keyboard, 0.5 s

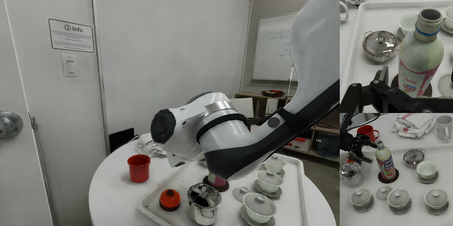R 165 297 528, 52 55 65, 78 0 -63, 85. Camera 435, 0 26 97, 100 -2 0

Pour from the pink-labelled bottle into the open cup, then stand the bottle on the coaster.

> d17 s59 k11 e4 j12 x38
